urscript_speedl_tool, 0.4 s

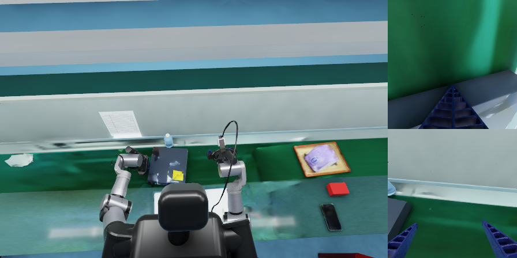R 145 1211 679, -15 60 79, 98 -1 19, 103. L -295 1401 652, 15 94 30, 7 -31 95, 0. Camera 1429, 0 83 56, 100 0 0

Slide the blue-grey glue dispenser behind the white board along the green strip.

speedl(in_tool([0.000, 0.000, 0.000, 0.00, 0.00, 0.00]), a=5) # right
rq_move(0) # right
speedl(in_tool([-0.046, 0.007, -0.014, -0.01, 0.00, 0.00]), a=5) # left
rq_move(255) # left
